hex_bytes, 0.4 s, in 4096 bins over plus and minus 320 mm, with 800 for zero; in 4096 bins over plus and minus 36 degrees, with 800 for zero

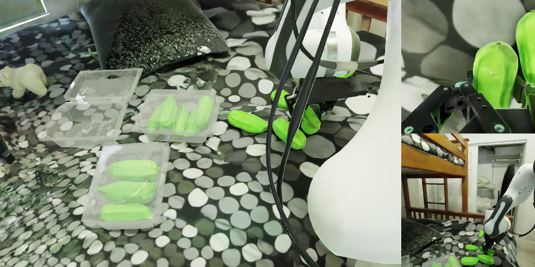R 225 684 775, -1 100 4, -99 0 -13, 47. Camera 724, -7 67 74, 100 10 0

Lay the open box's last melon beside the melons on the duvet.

8008007FD8058007EA588
